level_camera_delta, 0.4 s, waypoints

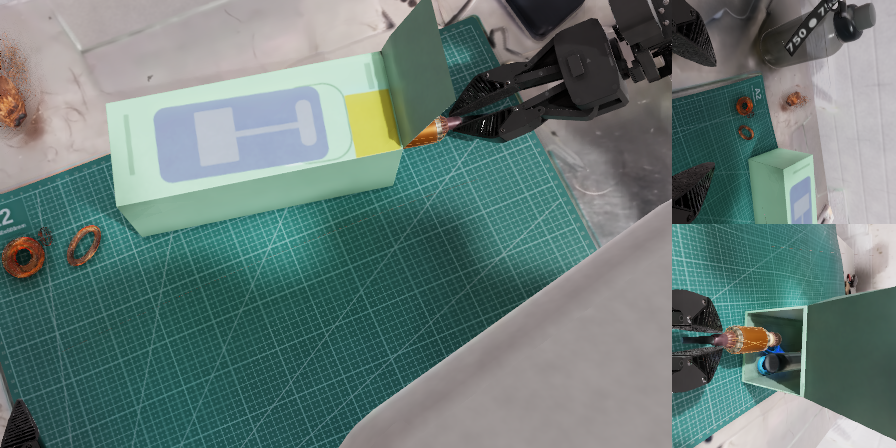R 133 777 305, -85 50 -19, -21 0 98, 13. L -299 642 14, -6 59 81, 100 1 7, 92. Camera 826, 0 97 24, 100 0 0

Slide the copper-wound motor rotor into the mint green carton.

R440500490500500499487
